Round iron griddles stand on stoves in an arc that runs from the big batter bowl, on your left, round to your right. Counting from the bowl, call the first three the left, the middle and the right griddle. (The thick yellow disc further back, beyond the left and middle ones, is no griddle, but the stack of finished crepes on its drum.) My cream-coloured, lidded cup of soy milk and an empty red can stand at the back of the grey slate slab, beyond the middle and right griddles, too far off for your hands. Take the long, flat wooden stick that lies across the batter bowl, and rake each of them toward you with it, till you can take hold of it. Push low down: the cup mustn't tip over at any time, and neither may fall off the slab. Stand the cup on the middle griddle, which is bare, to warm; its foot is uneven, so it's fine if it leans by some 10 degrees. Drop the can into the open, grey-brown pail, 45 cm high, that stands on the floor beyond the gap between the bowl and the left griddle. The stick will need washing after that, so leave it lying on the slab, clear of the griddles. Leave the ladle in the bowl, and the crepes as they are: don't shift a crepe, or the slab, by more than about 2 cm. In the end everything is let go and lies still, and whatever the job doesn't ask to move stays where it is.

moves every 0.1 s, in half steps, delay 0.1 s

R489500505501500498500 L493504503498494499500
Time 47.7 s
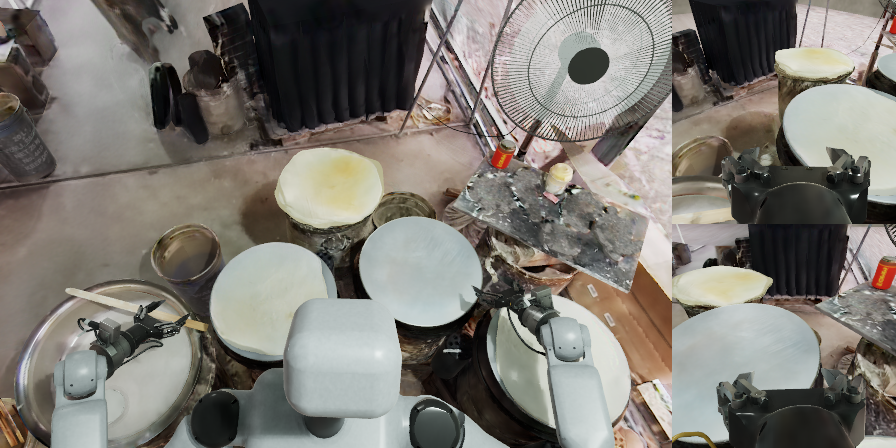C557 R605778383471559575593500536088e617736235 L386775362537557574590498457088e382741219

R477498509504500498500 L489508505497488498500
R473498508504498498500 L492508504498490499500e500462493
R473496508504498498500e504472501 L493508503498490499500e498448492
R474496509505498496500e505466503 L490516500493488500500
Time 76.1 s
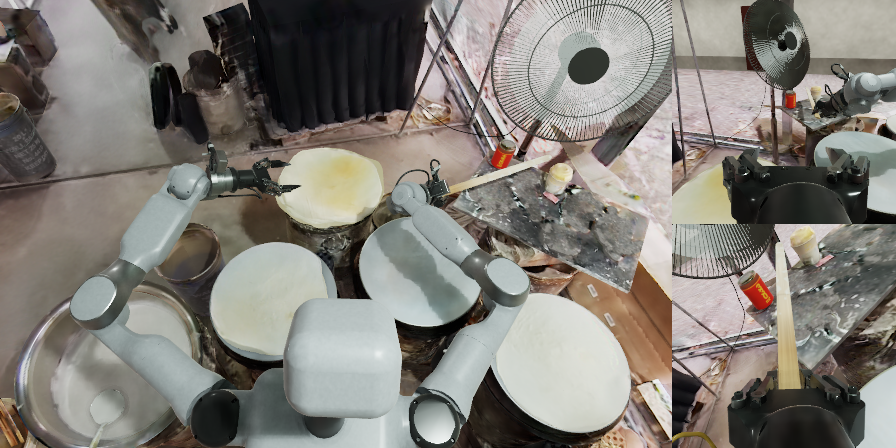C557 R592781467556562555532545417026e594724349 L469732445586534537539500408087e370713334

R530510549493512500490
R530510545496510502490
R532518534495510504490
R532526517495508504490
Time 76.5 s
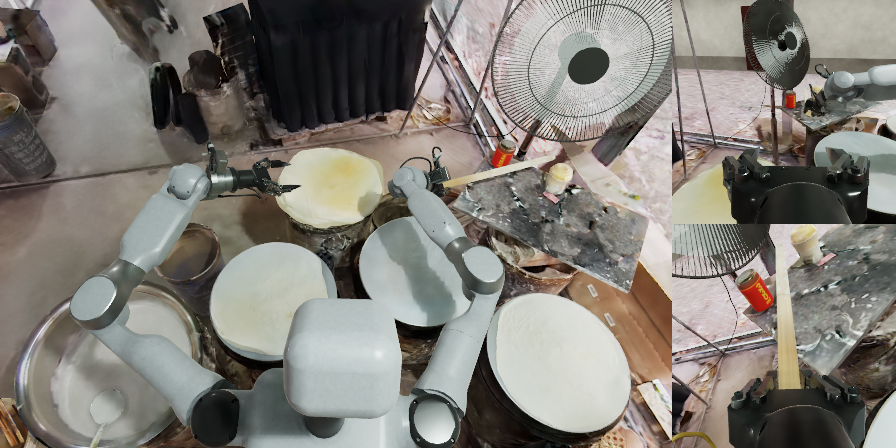C557 R596783476559565549527541413026e583725356 L469732445586534537539500408087e370713334

R528524509498504506490
R530526501498502506490
R530526499498502506490
R526522491
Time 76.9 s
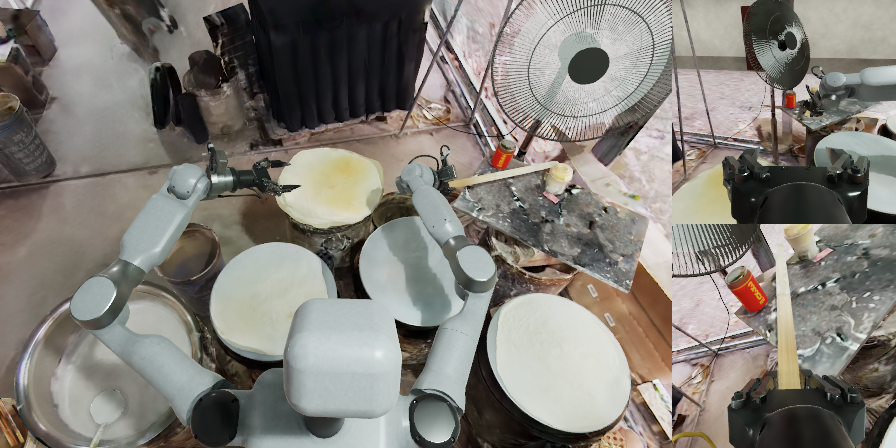C557 R602787478558567547524541412026e580727357 L469732445586534537539500408087e370713334

R520518485498500503490
R511512481
R505508479499502502490
R501506484499506502490
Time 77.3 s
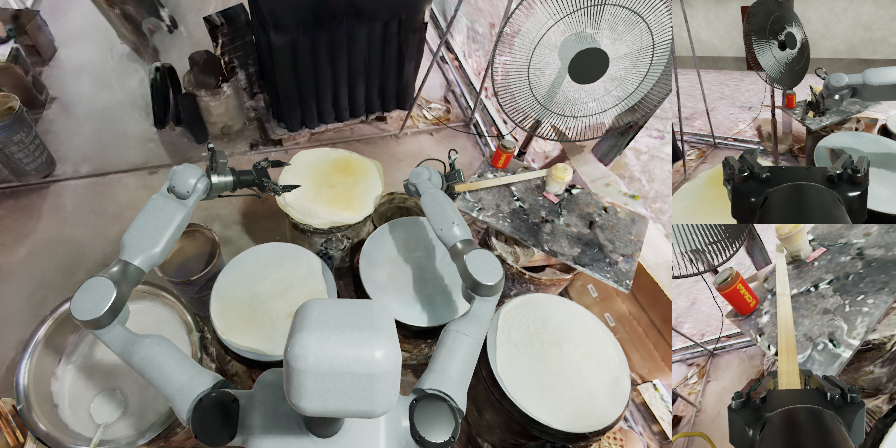C557 R607790476557568546522541411026e584728355 L469732445586534537539500408087e370713334

R502504489499508502490
R504504493500510500490
R503504495500510500490
R503504492499510502490
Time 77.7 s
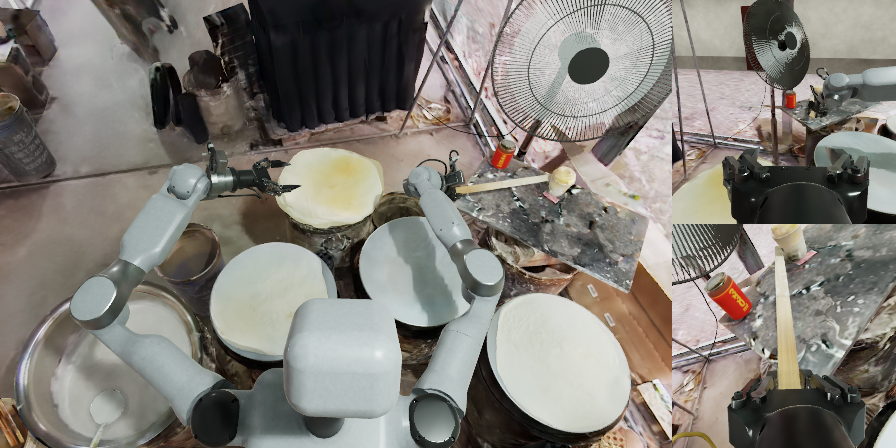C557 R607790474559568543518541411026e584728355 L469732445586534537539500408087e370713334

R505506489497510501490
R506506487500510500490
R505504489500510500490
R506506485497510501490
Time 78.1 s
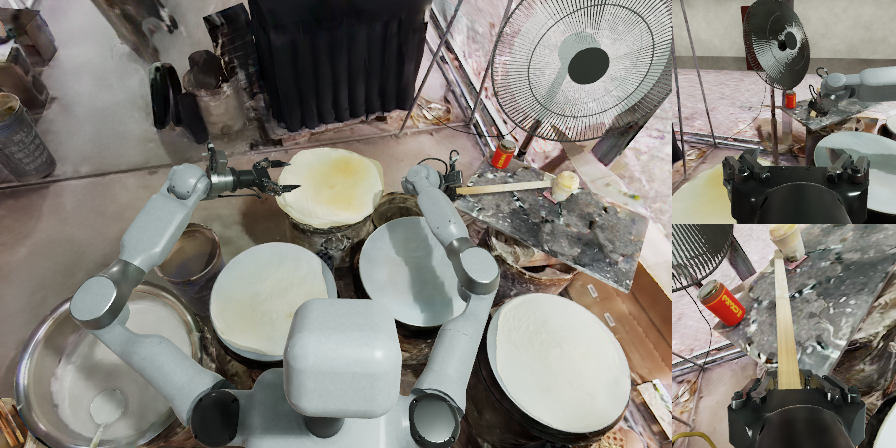C557 R609789472562568539512541410026e582728356 L469732445586534537539500408087e370713334

R505506482497510501490
R504504481500510500490
R504504481500510500490
R505504482499510502490
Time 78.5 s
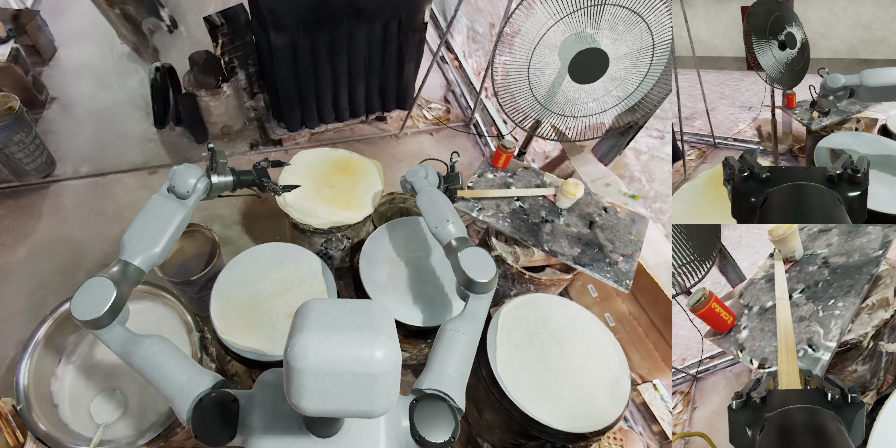C557 R610790469564568535506541409026e581728357 L469732445586534537539500408087e370713334

R507502483499510502490
R505502482499510502490
R502502479498510499490
R503502478498512499490
